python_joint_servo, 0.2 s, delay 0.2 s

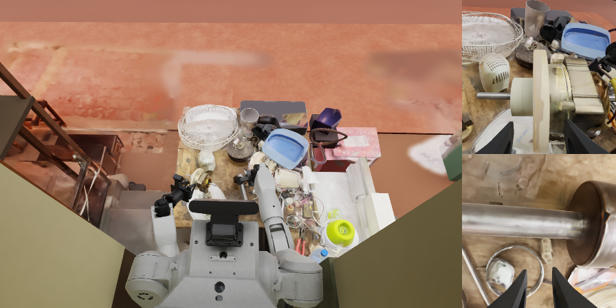R joints -21 -1 12 59 75 14 72, 620 -101 77, 7 26 -96, 94 31 15, 22. L joints -18 -2 14 -124 -8 44 47, 477 202 354, 76 -48 -44, -43 -88 22, 44. Camera -106 -38 1623, 51 3 -86, 2 -100 -2
right.servo_j([-0.359, -0.017, 0.201, 1.024, 1.303, 0.237, 1.260])
right.gripper.move(0.022)
left.servo_j([-0.315, -0.036, 0.243, -2.164, -0.141, 0.768, 0.813])
left.gripper.move(0.044)

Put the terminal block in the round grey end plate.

right.servo_j([-0.377, -0.015, 0.201, 0.990, 1.290, 0.274, 1.225])
